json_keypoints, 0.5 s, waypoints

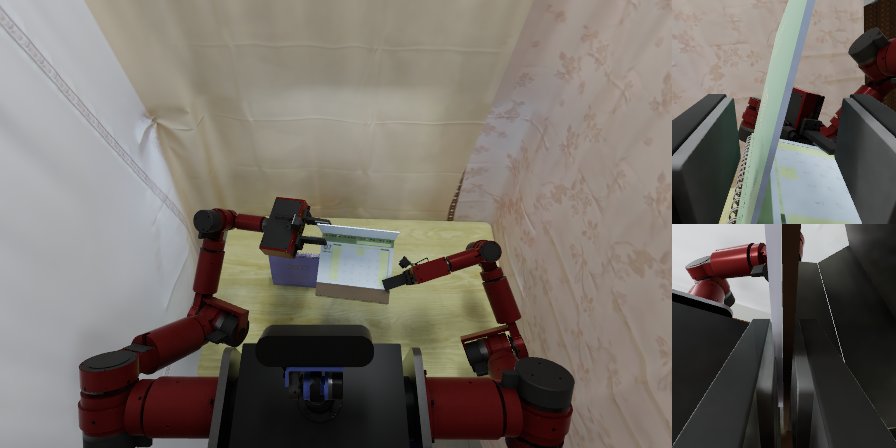R 304 -155 315, -26 95 -16, 38 -5 -92, 4. L 398 10 419, -25 -95 17, -96 23 -13, 39. Camera -97 -36 1229, 54 1 -84, 0 -100 -1
{"right": {"points": [334.6, -269.8, 333.8, 298.9, -154.9, 326.1, 308.2, -156.1, 303.7]}, "left": {"points": [428.3, 124.8, 398.2, 369.9, 17.2, 414.8, 426.8, 3.7, 422.6]}}

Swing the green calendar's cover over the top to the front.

{"right": {"points": [334.6, -269.9, 333.8, 299.9, -155.0, 324.0, 307.5, -156.0, 305.6]}, "left": {"points": [418.3, 126.4, 391.1, 352.9, 20.5, 396.2, 414.0, 4.6, 416.9]}}
